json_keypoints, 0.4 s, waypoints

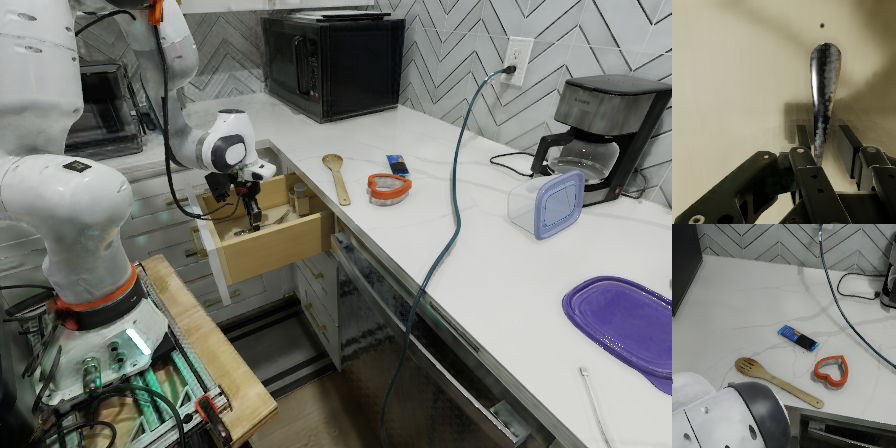R 405 206 -172, 0 0 -100, 25 97 0, 27. Camera 29 -605 418, 54 62 -57, 74 -67 -2
{"arm": {"points": [404.6, 205.5, -51.6, 398.9, 183.2, -171.6, 410.3, 228.2, -171.5]}}

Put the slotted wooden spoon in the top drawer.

{"arm": {"points": [404.6, 202.7, -17.7, 398.7, 178.4, -137.7, 410.6, 227.1, -137.7]}}
